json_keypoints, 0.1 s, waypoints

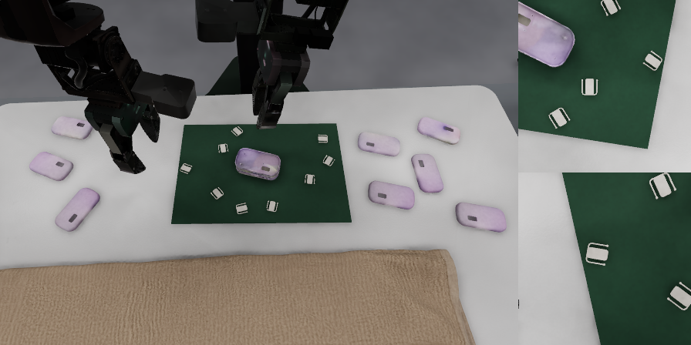R 400 -226 55, -1 0 -100, 97 -25 -1, 59. L 362 -11 105, 3 -24 -97, -99 -14 0, 29. Camera 715 -23 559, -47 1 -88, 4 100 -1
{"right": {"points": [401.3, -226.3, 175.2, 362.2, -216.5, 55.5, 438.3, -236.3, 54.9]}, "left": {"points": [358.2, 17.5, 221.5, 337.2, -14.4, 105.1, 386.2, -7.6, 104.9]}}

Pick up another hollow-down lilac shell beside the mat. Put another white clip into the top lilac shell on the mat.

{"right": {"points": [398.5, -269.6, 172.9, 360.2, -257.8, 52.9, 436.3, -282.0, 52.8]}, "left": {"points": [357.8, -20.3, 199.6, 337.2, -52.2, 83.1, 386.0, -45.2, 83.0]}}
